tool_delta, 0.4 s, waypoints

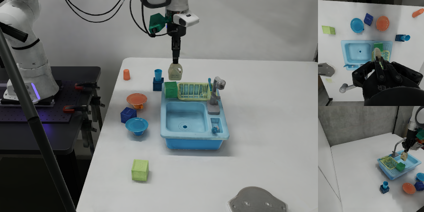R 67 556 1075, 0 100 3, 3 -3 100, 15. Camera 846, 0 59 81, 100 0 0

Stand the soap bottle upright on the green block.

R508516507503500502485
